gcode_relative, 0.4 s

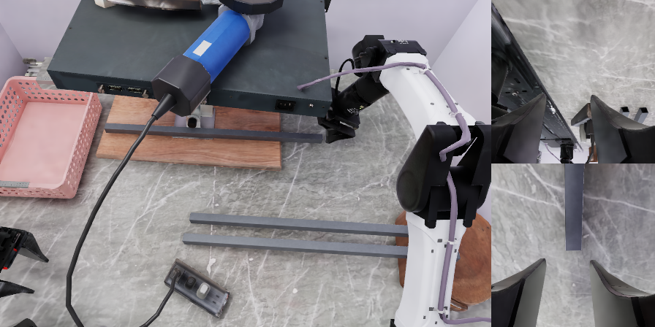R 480 -229 68, 5 47 -88, 100 -1 5, 43. L 131 328 102, -3 -9 -100, 99 -16 -1, 47. Camera 2 -3 700, 51 -4 -86, 1 -100 6

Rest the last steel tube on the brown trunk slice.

T1 G91 G1 X6.2 Y3.6 Z-1.9 A0.0 B0.0 C0.0 S44.3
T2 G91 G1 X0.0 Y0.0 Z0.0 A0.0 B0.0 C0.0 S47.5
